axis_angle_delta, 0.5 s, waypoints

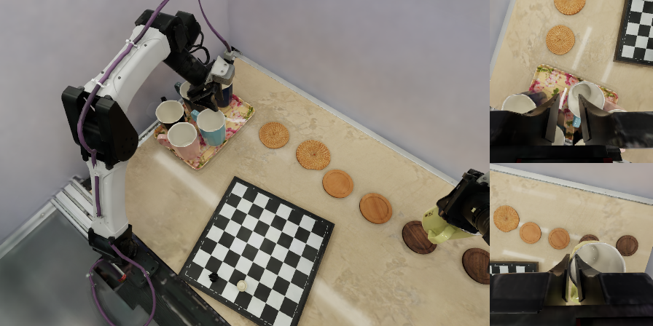R 521 -229 226, 67 16 -73, 23 -97 0, 10. L 456 349 163, 27 -65 -71, -93 -36 -3, 34. Camera 142 -1 762, 32 27 -91, 62 -78 -1

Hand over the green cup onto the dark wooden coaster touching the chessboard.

right position: 1.5 -6.1 0.5; rotation: 0.08 -0.42 0.90 7.0; gripper: 0.0
left position: 0.0 0.0 0.0; rotation: -0.96 -0.26 -0.12 0.1; gripper: 3.5
